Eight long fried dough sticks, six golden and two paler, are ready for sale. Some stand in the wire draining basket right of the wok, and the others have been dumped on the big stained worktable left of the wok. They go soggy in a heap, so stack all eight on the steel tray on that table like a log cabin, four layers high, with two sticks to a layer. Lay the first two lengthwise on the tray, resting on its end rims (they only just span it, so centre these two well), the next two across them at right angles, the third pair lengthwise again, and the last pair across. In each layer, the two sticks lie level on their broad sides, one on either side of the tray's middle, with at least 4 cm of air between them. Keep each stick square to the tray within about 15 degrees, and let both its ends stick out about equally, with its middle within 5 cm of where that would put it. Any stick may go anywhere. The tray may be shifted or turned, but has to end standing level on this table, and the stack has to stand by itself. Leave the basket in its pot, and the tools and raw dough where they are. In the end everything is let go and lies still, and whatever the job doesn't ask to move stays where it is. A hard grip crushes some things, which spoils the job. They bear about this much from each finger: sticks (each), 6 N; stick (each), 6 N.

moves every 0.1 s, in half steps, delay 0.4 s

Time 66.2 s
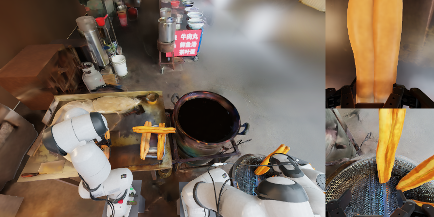C552 R689746309520589541590500456089e585626244 L374779360504599484597500524062e410618314

R537538537524492490500
R529532539520494491500
R522528541518494492500
R517526541517494493500
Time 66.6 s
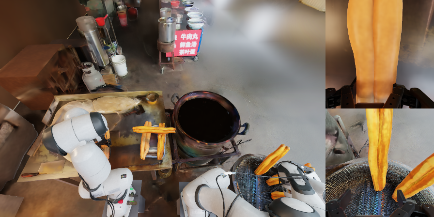C552 R696751308521583552592502460089e591637233 L374778360504599484597500524062e410618314

R515526539515496493500
R514526538515496493500
R514528538513496494500
R512526538513496494500
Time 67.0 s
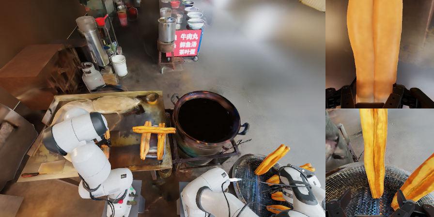C552 R700755309522577560592504462089e595647226 L374778360504599484597500524062e410618314

R511520534511496494500
R508516533508498493500
R505512530505498494500
R503512529503498495500
